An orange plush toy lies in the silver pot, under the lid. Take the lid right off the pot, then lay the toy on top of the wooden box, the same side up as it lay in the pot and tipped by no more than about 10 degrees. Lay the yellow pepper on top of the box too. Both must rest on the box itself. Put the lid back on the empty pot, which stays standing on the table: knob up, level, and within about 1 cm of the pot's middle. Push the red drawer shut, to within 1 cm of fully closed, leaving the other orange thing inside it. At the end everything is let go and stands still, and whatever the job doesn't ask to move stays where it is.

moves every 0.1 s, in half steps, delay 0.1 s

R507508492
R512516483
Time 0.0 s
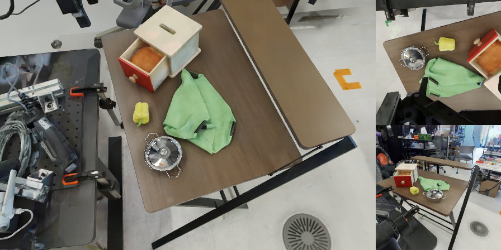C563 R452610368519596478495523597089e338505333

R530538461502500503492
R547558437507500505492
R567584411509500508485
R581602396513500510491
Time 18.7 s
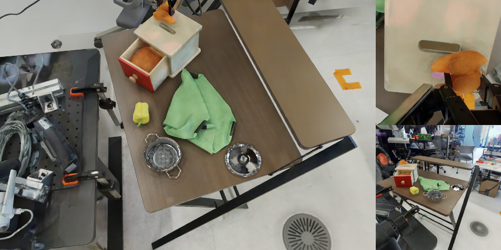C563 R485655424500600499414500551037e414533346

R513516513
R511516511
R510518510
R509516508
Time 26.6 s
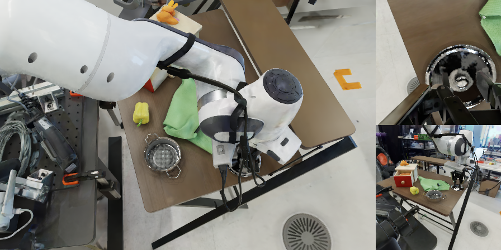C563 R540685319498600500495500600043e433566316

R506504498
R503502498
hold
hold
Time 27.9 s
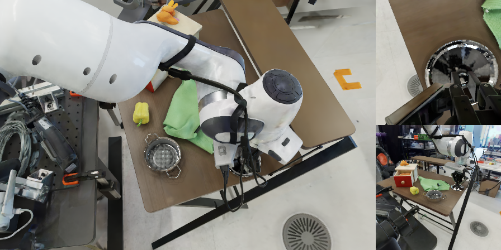C563 R541686319500600499495501600018e434567316

R497486500501500502483
R497472500501500502483
R494436499
R491400502
R464394503
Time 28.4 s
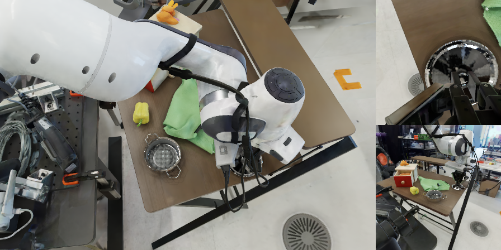C563 R542683318500600499495501600018e433566316

R437400507
R379432509
R335458511
R299474511
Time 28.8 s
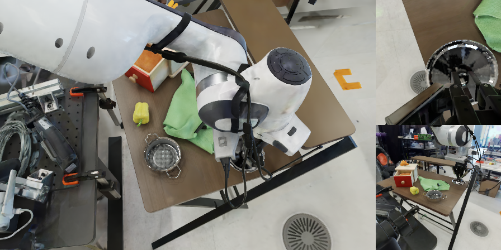C563 R538672318500600498494502600018e429555315

R275478512
R265478512
R261476513
R285484512
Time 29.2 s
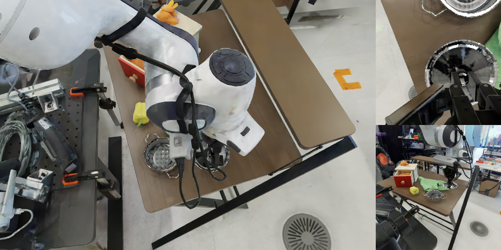C563 R514672319499600500493500600018e420538313

R311494509
R364508508
R410520505
R448520502
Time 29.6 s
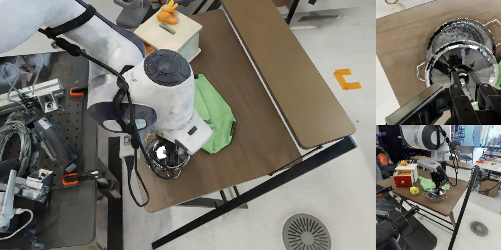C563 R491675320497600500493500600018e410527314

R472518500
R483510498
R489504499
R490500500
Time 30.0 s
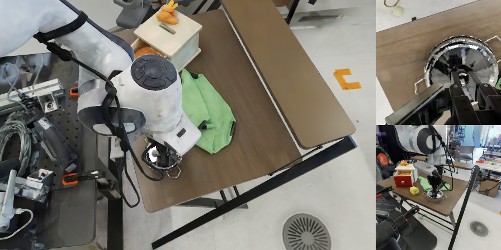C563 R487678320498600500493500600018e410527313

R490500500
R490500500
R490500500
R489500499
R487500500
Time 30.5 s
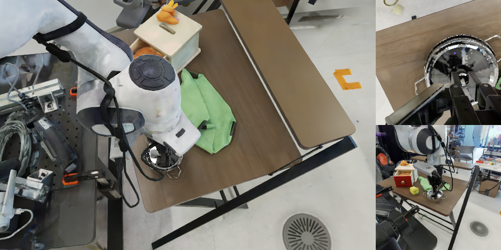C563 R488678320499600500494500600018e410527313

R487500500
R487498500
R489498499
R494498499
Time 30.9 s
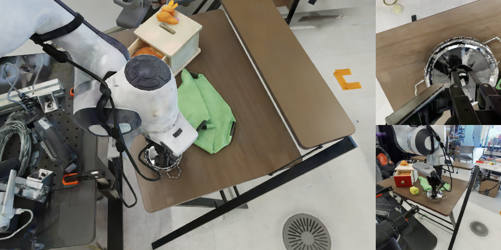C563 R487678320500600500495500600018e410526313

hold
R506494501
R506494501
R506494501
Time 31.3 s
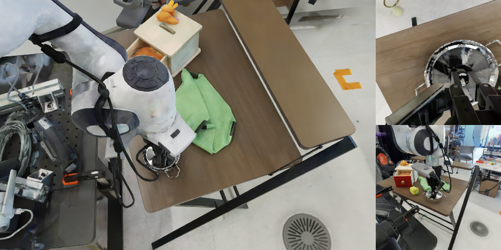C563 R485678320499600500495500600018e410526313

R507494499
R506494498
R504496499
hold
hold
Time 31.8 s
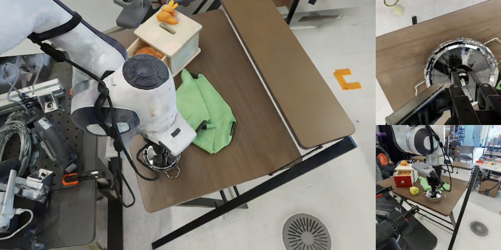C563 R486678320500600500495500600018e409526314

hold
hold
hold
hold
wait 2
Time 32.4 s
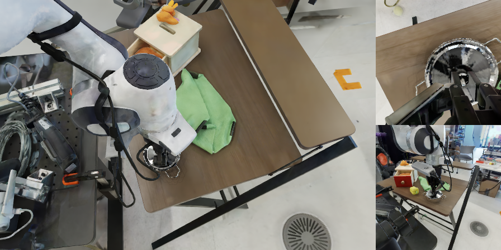C563 R486677320499600500495500600018e409526314

hold
hold
R500500500500500500523
R500500500500500500523
R500500500500500500523
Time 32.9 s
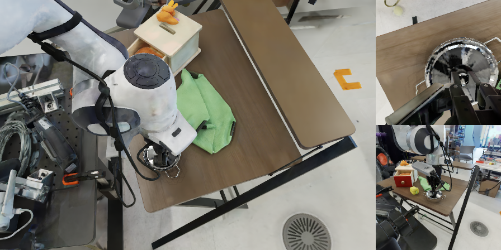C563 R486677320499600500495500600022e409526314

R500500500500500500513
R500486500
R500472500
R493450513500488500500
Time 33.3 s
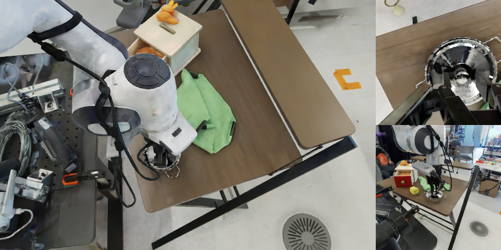C563 R486677320499600499495501600040e409525314

R484430525500476500500
R474432541502448499509
R463442550503428500509
R451458551503414500510
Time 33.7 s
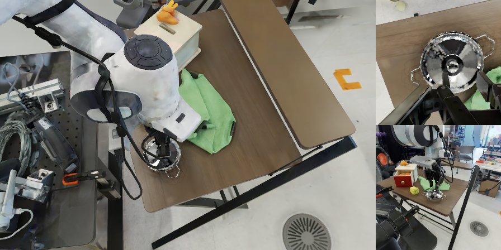C563 R487670324499600499480501598046e405522315

R447470549503408500500
R447480549502406499507
R447482549500404500500
R450484552499402498507
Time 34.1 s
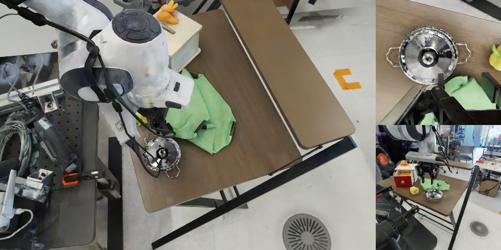C563 R482665333499600500440500580055e400518316

R449486555500402497500
R453488553500402497507
R454492549500402497500
R459496545500402497508
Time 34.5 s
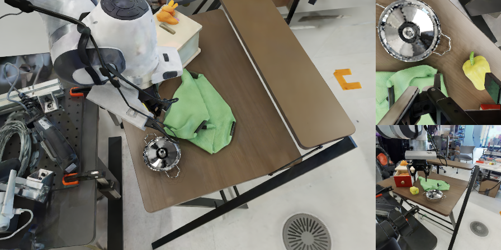C563 R476665342499600499410499544063e398517317

R462502543500402497505
R469520535502424496506
R474538528502444496500
R484544518503466498500
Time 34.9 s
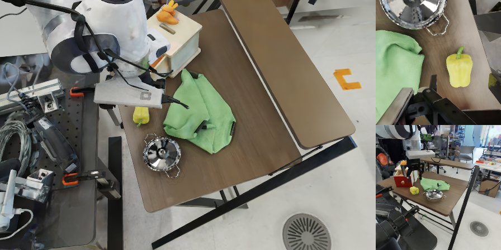C563 R471666348499600498400499502071e398516318

R492548516506480498500
R500536513508488497500
R506524511508492497500
R510514510506494495500
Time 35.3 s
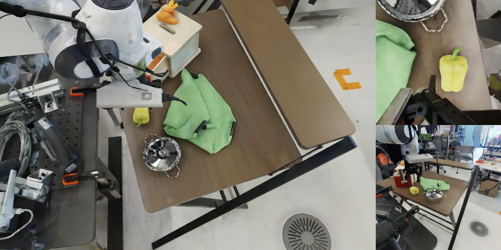C563 R468671349498600497400498493072e400518317

R511508511506494495500
R514506512505494493500
R511506511506494495500
R509506508505496496500
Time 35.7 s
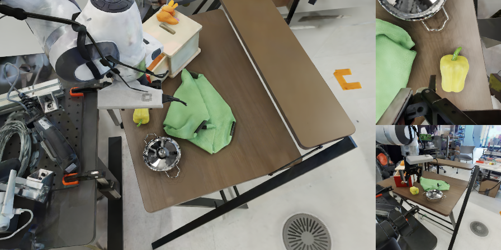C563 R468671350499600498400499492072e401519317

R505506506
R502504503
hold
hold
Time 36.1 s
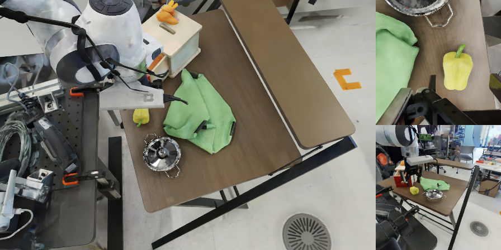C563 R469672351500600500400500491072e402519316

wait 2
R500508497
R500518497
R502534499
R501546502
R501554504
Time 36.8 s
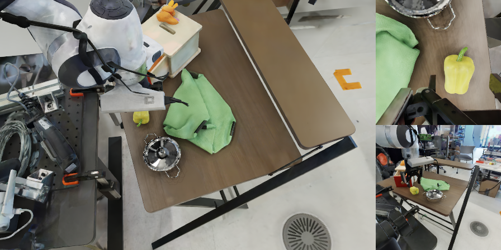C563 R469674350500600499401500489072e404521316

R501558507500502500500
R503550508
R503538508
R505522506
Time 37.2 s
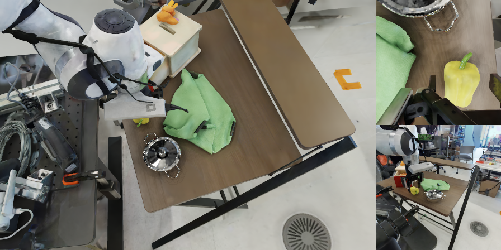C563 R469682350500600500401500488071e409525316

R505510503
R505502503
R502498503
hold
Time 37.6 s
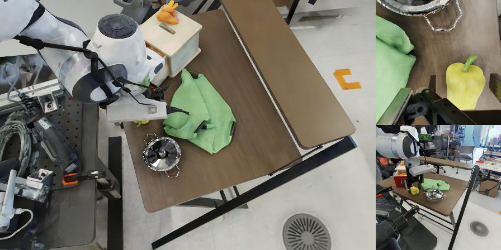C563 R469684350500600500401500488072e411527316

hold
hold
hold
hold
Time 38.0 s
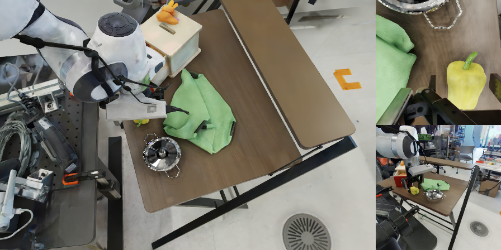C563 R469684350500600499401500490072e411527317

hold
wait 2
R499500498500500500460
R499500498500500500460
R499500498500500500460
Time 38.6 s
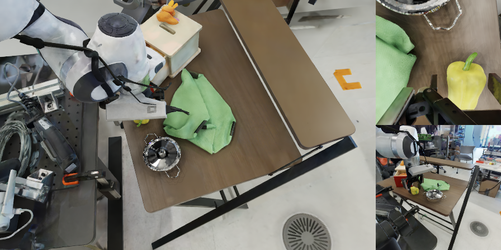C563 R470684350500600499401500490063e411527317

R500500500500500500460
R498500501500500500460
R497502500501500502460
R497488500501500502460
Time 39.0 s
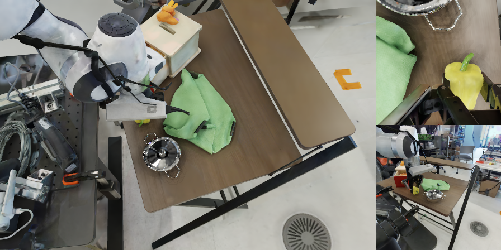C563 R470684350501600499401501490042e411527317

R497474500501500502460
R498434501
R498394501
R494356502498502501490
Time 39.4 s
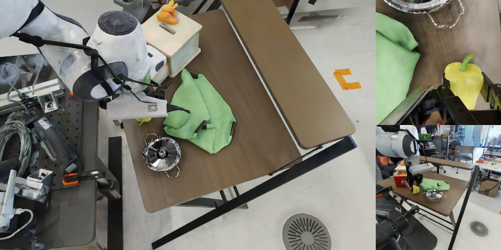C563 R471681351501600501400501491042e409525316

R488330501497504502490
R486342518494518502490
R489360534495532504490
R502398577495548504490
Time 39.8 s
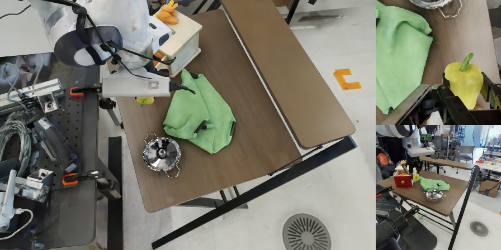C563 R474660355502600502400502498042e397516318

R516426614497558505490
R535452648499564506490
R549470668502566506490
R557488669503562508490
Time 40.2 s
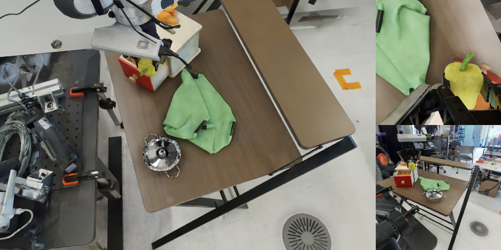C563 R477648371504600499403504526042e392513325

R564504661502556509490
R561526635502546509490
R556542613502540509490
R541556572500526510490
